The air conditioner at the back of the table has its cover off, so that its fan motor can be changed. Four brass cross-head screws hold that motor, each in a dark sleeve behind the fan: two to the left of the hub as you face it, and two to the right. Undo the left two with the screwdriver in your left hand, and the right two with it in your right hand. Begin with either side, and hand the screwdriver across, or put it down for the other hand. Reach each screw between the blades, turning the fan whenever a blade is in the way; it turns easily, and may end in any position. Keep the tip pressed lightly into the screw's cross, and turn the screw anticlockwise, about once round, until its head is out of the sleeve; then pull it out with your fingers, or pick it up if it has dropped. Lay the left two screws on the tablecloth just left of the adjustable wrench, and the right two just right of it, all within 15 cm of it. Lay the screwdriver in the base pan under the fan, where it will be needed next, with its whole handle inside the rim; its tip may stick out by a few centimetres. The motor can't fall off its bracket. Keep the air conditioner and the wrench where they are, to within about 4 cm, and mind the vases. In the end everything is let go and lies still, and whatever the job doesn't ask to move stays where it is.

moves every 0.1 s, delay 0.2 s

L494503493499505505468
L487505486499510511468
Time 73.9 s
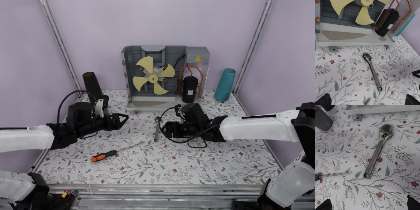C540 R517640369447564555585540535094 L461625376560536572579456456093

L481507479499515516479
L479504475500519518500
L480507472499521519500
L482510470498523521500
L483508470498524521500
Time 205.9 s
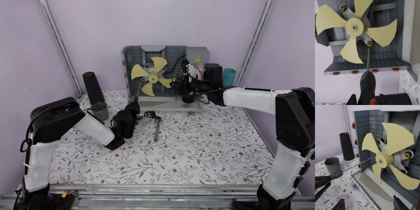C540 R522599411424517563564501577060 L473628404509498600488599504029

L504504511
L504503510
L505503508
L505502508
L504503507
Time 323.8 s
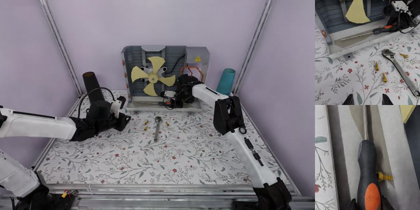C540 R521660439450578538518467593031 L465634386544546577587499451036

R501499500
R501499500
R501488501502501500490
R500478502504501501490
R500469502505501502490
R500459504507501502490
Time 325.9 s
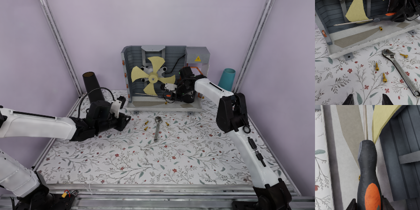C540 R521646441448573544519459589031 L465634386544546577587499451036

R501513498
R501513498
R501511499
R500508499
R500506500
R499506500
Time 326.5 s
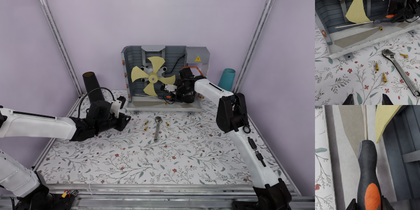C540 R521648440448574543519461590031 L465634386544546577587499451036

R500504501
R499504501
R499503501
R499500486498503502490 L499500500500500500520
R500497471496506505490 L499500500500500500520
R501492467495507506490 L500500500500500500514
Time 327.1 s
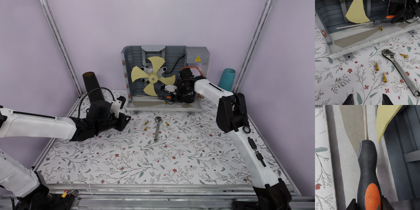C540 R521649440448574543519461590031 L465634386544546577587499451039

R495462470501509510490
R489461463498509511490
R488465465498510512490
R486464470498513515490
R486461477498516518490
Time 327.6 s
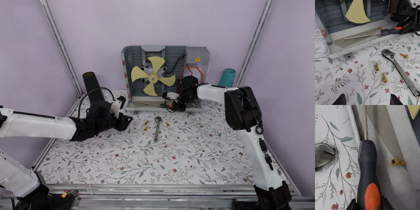C540 R523655425450578537528474592031 L465634386544546577587499451055

R486464477496519519490
R484466477495520520490
R480466477494521521490
R478467477494521521490
R477465479494522521490 L502497500495498495500
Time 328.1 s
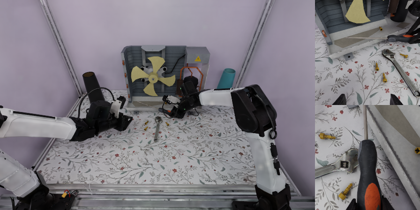C540 R520654411446576537547490588031 L465634386544546577587499451055

R477464481494522521490 L504494501490497489500
R476463483493523521490 L506491502486495484500
R475463484493523522490 L507487503484494480500
R475464485493523522490 L508485504483494479500
R475465485492523521490 L509486502481494478500
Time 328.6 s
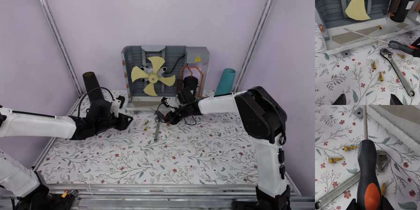C540 R513652399442572539566512574031 L465634386545549575588489454055

R475463487492523521490 L509486502481494478500
R474460489492524521490 L510486501481494478500
R474458491492524521490 L509487501480494478500
R474456493492524521490 L509488501480494479500
R474455495492524521490 L509489502480494479500
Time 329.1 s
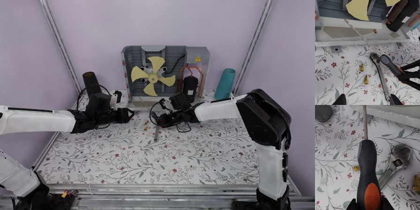C540 R504649390440568542577535553031 L468630387552550569585460466055

R474453497492524522490 L510490502480494479500
R473449499493524522490 L510492502480494479500
R470444501494524523490 L510493502480494479500
R469439503494524524490 L511492503480494478500
R470441501493524523490 L511491504480494477500
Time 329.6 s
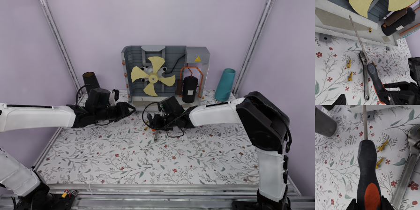C540 R495646383440566545580554526031 L470628388559550563574435483055

R480451503496519518490 L518493508484496481500
R491462506498514512490 L524493513488498484500
R499472508501509507490 L530495517494500488500
R501474508502506505490 L529497516497501490500
R501473509504505504490 L526497513499501492500
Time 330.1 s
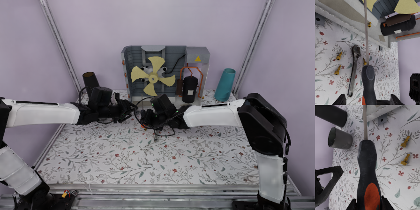C540 R485637380438560551572569506031 L474629390564551557560420503055

R500473509504504504490 L520493509501502494500
R500474508505503503490 L519490507502502494500
R500478506504502503490 L519489506503503494500
R501484503503501502490 L519490506502503495500
R501491501 L519492505502503496500
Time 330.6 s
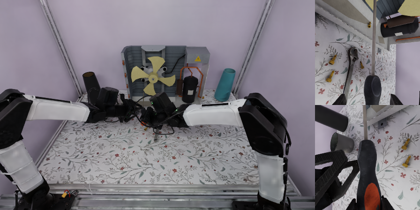C540 R485634381439558554571571503031 L479633395566550556556418506055

R501498501 L518492505502502496500
L517495504501502496500
L517496504501502496500
L514495503501502497500
L511494501
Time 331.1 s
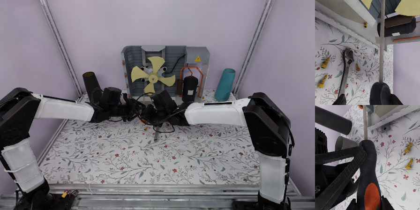C540 R485631382439557555570572503031 L483633397568547556554416505055

L510492499
L509492499
L509492499
L509492499
L508493499
L505496499
L502499500
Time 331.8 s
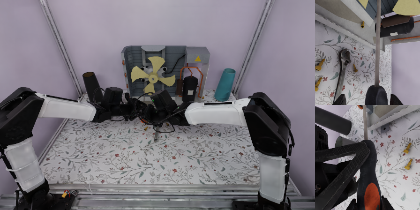C540 R485631382439557555570572503031 L485633398569546556553415504055

hold
hold
hold
hold
hold
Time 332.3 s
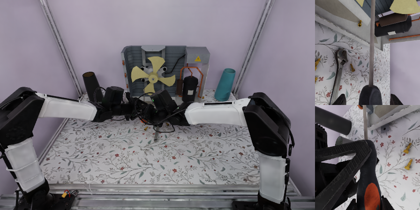C540 R485631382439557555570572504031 L486632398570545555552415503055

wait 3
L500499500500500500460
L501498500500500500460
L501498500500500500460
L499500500499499501475
L499500500499499501475
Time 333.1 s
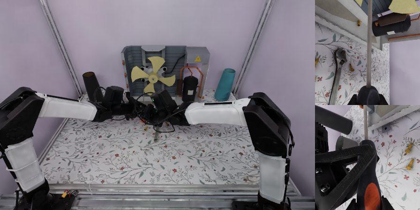C540 R485631382438556555569572504031 L486631398571545555552414503026

L500500500499499501475
hold
hold
hold
hold
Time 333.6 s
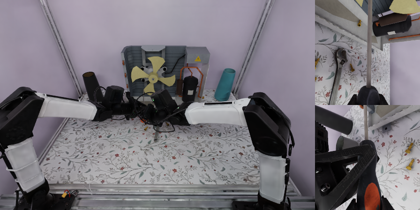C540 R485630382438556555569572504031 L486631398570545555552415504026

R500501500500501500516
R500502500500501499516
R500501499500501500515
R500503498
R510495490 L501498500
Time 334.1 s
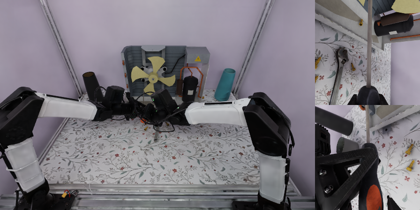C540 R485630383439556556569572504045 L486632398569547555553415505026

R519487482 L501498500
R520487481 L501498500
R528484478499500499500 L501498500
R534493478497500496500 L500497501
R531511480494500493500 L499498501
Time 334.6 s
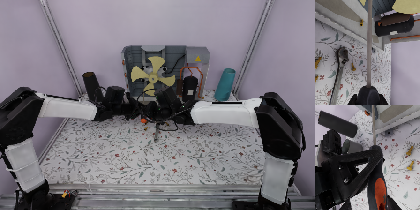C540 R488622381437551558566575506045 L486632397569547555553415505026

R532526495495500487500 L499498501
R532537512497500483500 L500498501
R536548523498501479500 L500498501
R537552529499501477500 L497499508
R533556530498500477500 L494501514
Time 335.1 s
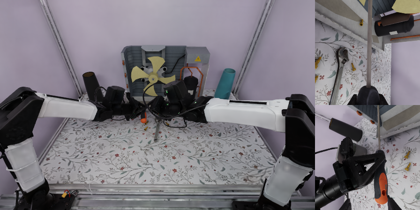C540 R496614380438549561567573509045 L486632397569547555553415505026

R530558531498499476500 L492503520
R522549521497499481500 L493503519
R522542522498499482500 L493501522
R522538523499499483500 L495498521
R525541530499499482500 L497497524
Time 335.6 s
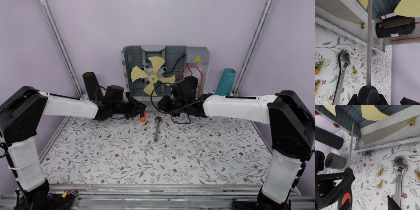C540 R507624393450556566580559510045 L485634401569547555553415506026

R523541524497500484500 L496498519
R523543524498500483500 L496500519
R521542525498499483500 L497500518
R523542531499500482500 L498499521
R520539525498500485500 L497501517
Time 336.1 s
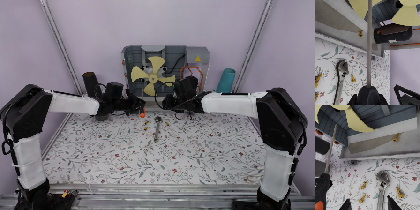C540 R514629403458559569587547512045 L484632408570545555551414504026

R517541526499501484500 L496504515
R510541528500500483500 L497506514
R507541536501500481500 L499506516
R508539527499500484500 L498506513
R509542527499501483500 L499509509
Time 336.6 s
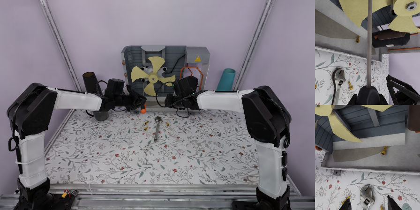C540 R517635415468560573593533514045 L485631414571544556551414503026

R506541528499502482500 L502512504
R501542535500502481500 L505513503
R502547533498502482500 L509514502
R505552526496501483500 L512513503
R509546514494501486500 L511507503
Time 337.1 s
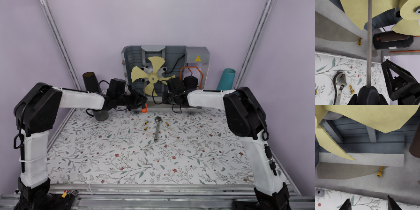C540 R515639431477556580597519515045 L486634416570545555552415504026

R510541513493501489500 L515505502
R510538512492501492500 L515503502
R509535511492501494500 L514502502
R510538504491501494500 L516503501
R510541496490500493500 L516503501
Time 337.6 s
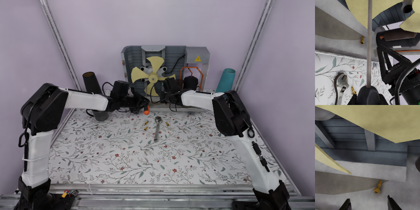C540 R514643440482555582598510514045 L489637417570546554553415504026

R509539493490500494500 L517502501
R507536493491500494500 L513501501
R507536493491500495500 L512500500
R507536493491500495500 L512499500
R507533494492500495500 L514500500
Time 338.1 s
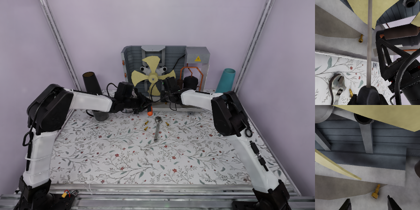C540 R515644441483555582599509514045 L493639417570547555553416504026

R505525495494500497500 L515500500
R504513497496500498500 L513500500
R502502499 L509499500
R500498500 L507499500
R498497500 L505498501
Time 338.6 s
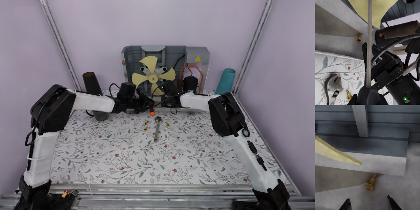C540 R517653440487562577599505513045 L496639416570546555553415504026

R498496500 L505498501
R498496501 L505498501
R498496501 L504500500
R498496501 L503501500
R498496501
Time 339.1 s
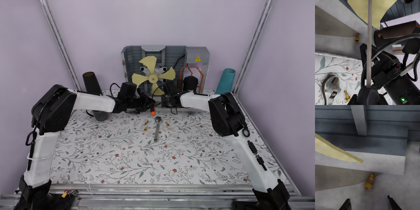C540 R517653439487563577599505513045 L497639417570546555553415504026

R498496501
R499496501
R499496501
R499497501
R499497501
R499497501
R499498500
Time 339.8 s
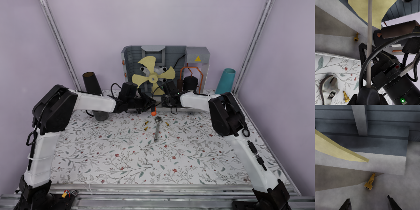C540 R517653440486563577599505513045 L497639417570546555552415504026

hold
hold
R499503502500500500485 L496500491
R499506505500500500485 L493500483
R499510507500500500489 L490500475
R499517507 L487496469
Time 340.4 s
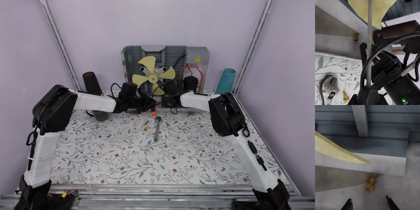C540 R516652440486562577599506513036 L497639416570546555553415504026

R501525507497501498500 L487481471504500497490
R502528507497501497500 L488467475507499495490
R503524507497501498500 L486465479507499494490
R505521504497501497500 L485469483506498495490
R506518502497501497500 L485475486505498496490
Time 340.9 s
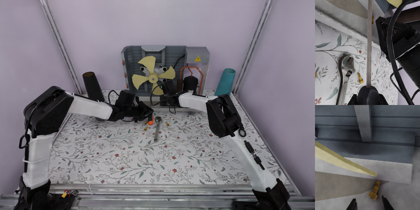C540 R515654443485561578599506513031 L494645405569551551555417507026

R505516501497500498500 L485479489504498497490
R505516500497500498500 L486481491504499498490
R505516501497500497500 L486482493504499498490
R505517501497500497500 L486482494504499498490
R504517501497500497500 L485482494504498498490
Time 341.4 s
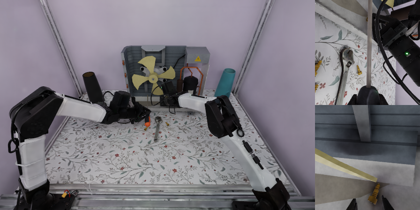C540 R515655444486561578599506513031 L490642400570549552554416506026

R505518499497500497500 L487483496504498498490
R505519500497500497500 L489483498504499498490
R504519501497500498500 L491483500504499498490
R504519501497501498500 L492485500504499498490
R504518501497501498500 L492485499504499498490
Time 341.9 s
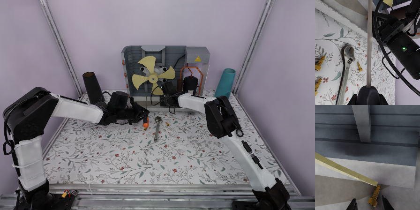C540 R515656445486561578599506513031 L489641398570549552554416506026

R505516499497500498500 L492485499504499498490
R505514499497500498500 L493486500504499498490
R505514498497500498500 L495489503503499498490
R505514498497501498500 L496496504
R504513498497500498500 L497503502
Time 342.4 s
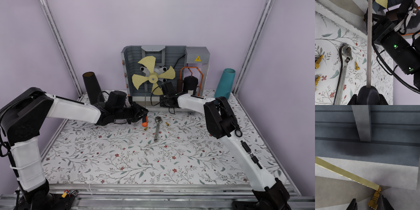C540 R514657446486561578599506513031 L488637397571546554552415504026

R504512498497500498500 L498505500
R503509498 L500505499
R501503499 L501504499
L501503499
R499498500 L501503500
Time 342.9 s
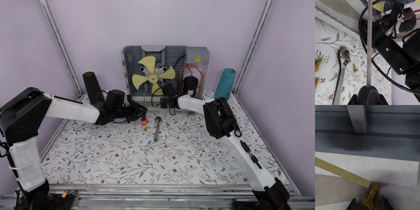C540 R516661445487564576599505513031 L487636398571545555551414503026

R499498500 L501503500
R499498500 L501503500
R499498500 L501503500
R499498500 L501503500
R499498500 L500503500
R499498500 L500503500
R499498500 L501502500
R499498500 L500502500
R499498500501500500495 L500502500
R499498500501500500495 L501502500
R499498500501500500490 L501502500
R499498500501500500490 L500502500
R499499500501500500490 L501502500
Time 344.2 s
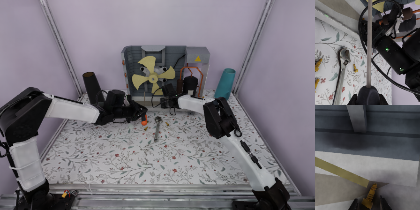C540 R516661445487564576599504513025 L487636398571545555552414503026

R499498500501500500491 L500502500
R500499500501500500492
R500499501500501500493
R500499501500501500495
R501499501500501500495
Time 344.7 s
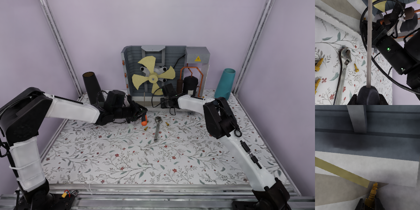C540 R516661445487564576599504513013 L487637398570545555552415504026

R501499501500501500505
hold
hold
hold
hold
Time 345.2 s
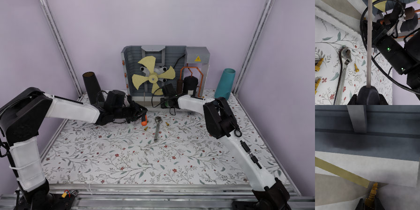C540 R516661445487564576599504513013 L487637398570545555552415504026

hold
R500496499
R500494497
R501490494
R501486491
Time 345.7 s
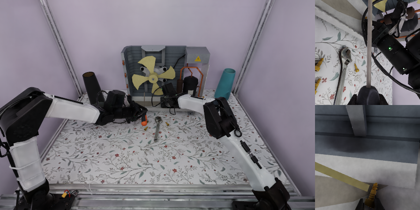C540 R516660446488563577599504513013 L487637398570545555552415504026

R502480486
R503476481
R502468475
R500462473503500503500
R498457472504500503500
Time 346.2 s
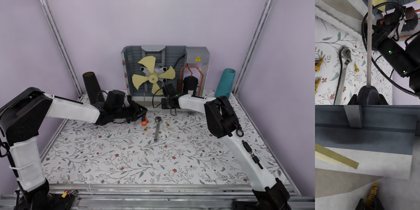C540 R518661442490566575599502512013 L487637398570545555552415504026

R498454473505500504500
R498459483506500504500
R499469491505500504500
R499478497504501504500
R501487498503501503500
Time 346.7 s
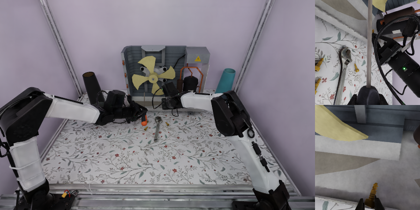C540 R518652432489566574599502513013 L487637398570545555552415504026

R501488498502501503500
R501488498502501502500
R500487499502500502500
R500486500503500502500
R499488500503500502500
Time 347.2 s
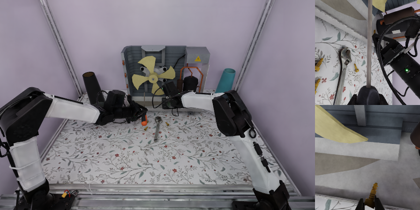C540 R518651432489566575599503512013 L487637398571545555552415504026

R499494501
hold
R500505500
R500506499
R500506499
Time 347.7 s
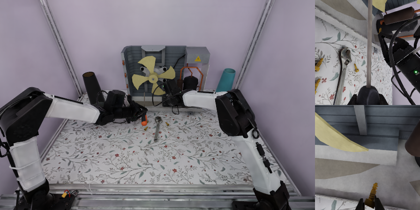C540 R518646432488562577599505512013 L487637398571545555552415504026

R500506499
R500506499
R500506499
R500505499
R500505500
R500504500
R500504500
R499506486500498499500
R499509471501495499500
R498509458501493499500
R494493455505491501500
